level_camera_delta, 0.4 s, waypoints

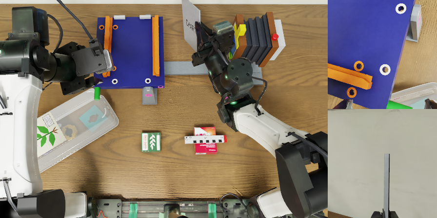R 97 602 437, -39 -13 91, 92 5 40, 3. L -164 606 305, 45 83 34, 27 24 -93, 42. Camera 890, 1 94 33, 100 -1 0

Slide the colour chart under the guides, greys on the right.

R477503496516500457497 L489543506509508516499
